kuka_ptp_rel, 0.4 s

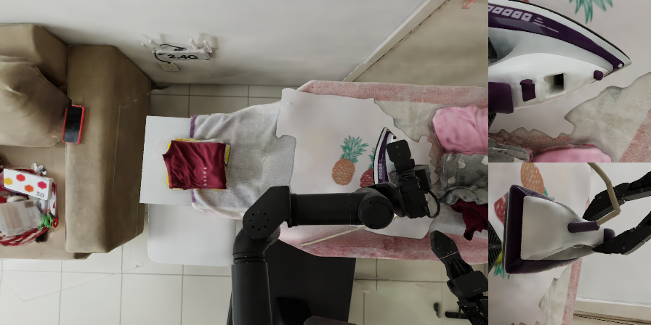R joints 65 -24 -38 -150 -35 19 27, 314 -275 153, 78 45 -43, 50 -87 -1, 0. L joints -73 13 -76 -95 152 -14 75, 488 -154 172, 22 -37 -90, 37 -82 43, 46. Camera 401 325 1089, 4 0 -100, 16 -99 0

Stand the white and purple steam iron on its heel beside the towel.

L: PTP_REL {A1 -5.15, A2 7.38, A3 -11.38, A4 -17.60, A5 -13.82, A6 -8.40, A7 0.51}
L: GRIP(1.1)
